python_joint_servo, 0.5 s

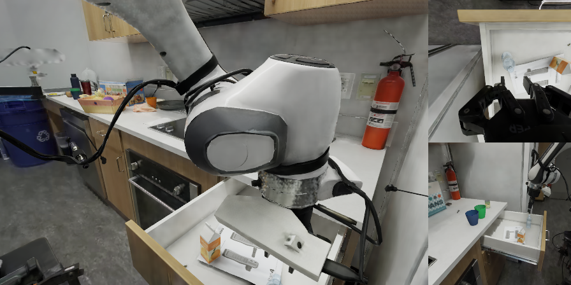R joints -24 13 -10 -134 17 153 -47, 457 -294 198, 15 2 -99, 1 100 2, 43. Camera 162 -385 537, 71 61 -37, 65 -76 0
arm.servo_j([-0.417, 0.221, -0.167, -2.345, 0.295, 2.668, -0.827])
arm.gripper.move(0.043)

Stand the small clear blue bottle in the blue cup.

arm.servo_j([-0.434, 0.212, -0.159, -2.371, 0.326, 2.708, -0.879])
arm.gripper.move(0.042)
